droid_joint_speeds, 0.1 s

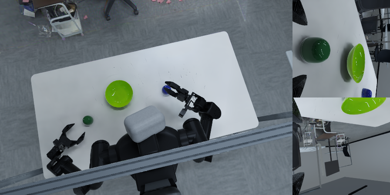R joints 23 -7 -33 -115 40 -68 34, 347 -182 249, 70 70 -9, 15 -2 99, 92. L joints 27 23 43 -72 16 -25 -90, 224 441 60, 60 -71 -38, -76 -65 0, 92. Camera 53 -3 1477, 19 -4 -98, -23 -97 0

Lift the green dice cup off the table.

[-0.24, 0.11, 0.00, -0.09, 1.26, -0.31, -1.17, 0.00, -0.11, 0.04, -0.04, 0.26, -0.04, -0.18, -0.04, 0.00]
